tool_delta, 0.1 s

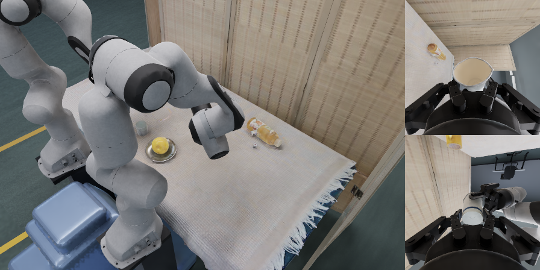R -42 747 951, -31 -19 93, -95 -1 -31, 55. L -56 746 979, 96 3 -27, 2 -100 -4, 64. Camera 1057, 0 74 67, 100 0 0

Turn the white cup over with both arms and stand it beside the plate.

R504495499500486499501 L502508499510498517501
